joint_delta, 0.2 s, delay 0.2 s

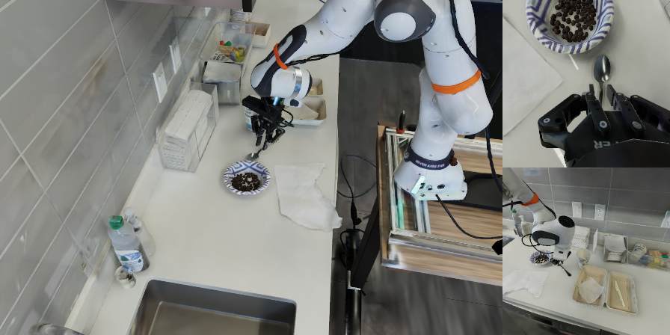R joints 19 24 -26 -132 65 147 56, 521 -43 44, 16 31 -94, 88 -48 0, 27. Camera 355 932 994, 14 -66 -73, -98 -20 0

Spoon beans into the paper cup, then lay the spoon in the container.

R500510498506504500509499
